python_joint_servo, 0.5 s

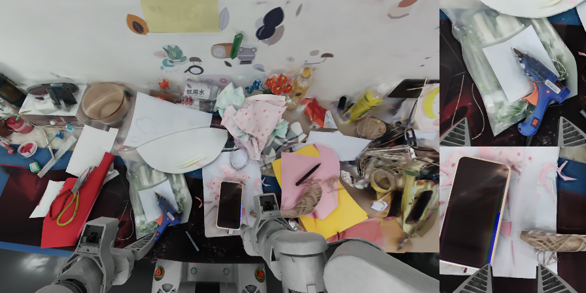R joints 45 -43 -133 -111 160 -26 -49, 483 -131 90, 17 4 -98, 12 -99 -2, 44. L joints -69 48 156 -135 -152 8 45, 452 192 135, 35 -1 -94, -8 -100 -2, 88. Camera 459 -28 743, 39 0 -92, 3 -100 1
right.servo_j([0.786, -0.743, -2.318, -1.937, 2.788, -0.447, -0.853])
right.gripper.move(0.044)
left.servo_j([-1.208, 0.840, 2.723, -2.360, -2.656, 0.146, 0.786])
left.gripper.move(0.088)

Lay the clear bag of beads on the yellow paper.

right.servo_j([0.838, -0.880, -2.375, -1.886, 2.501, -0.768, -0.645])
left.gripper.move(0.090)
